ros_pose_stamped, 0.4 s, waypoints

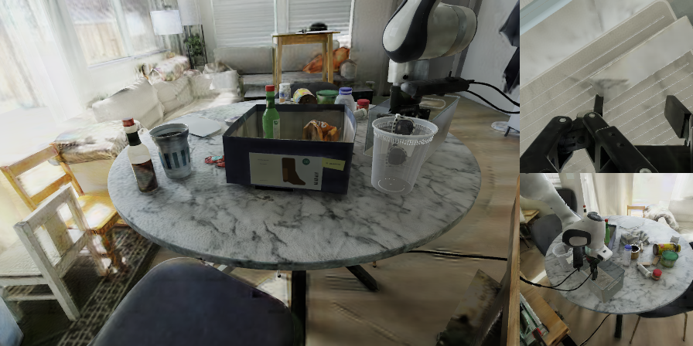R 412 -188 18, -12 9 -99, 60 80 0, 61. Camera 245 569 339, 59 -64 -49, -76 -65 -6
pose: {position: {x: 0.4118, y: -0.1877, z: 0.0181}, orientation: {x: -0.315, y: -0.946, z: -0.025, w: 0.073}}
gripper: {position: 0.0615}

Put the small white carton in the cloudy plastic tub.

pose: {position: {x: 0.4020, y: -0.1981, z: 0.0199}, orientation: {x: -0.369, y: -0.921, z: -0.048, w: 0.114}}
gripper: {position: 0.0617}
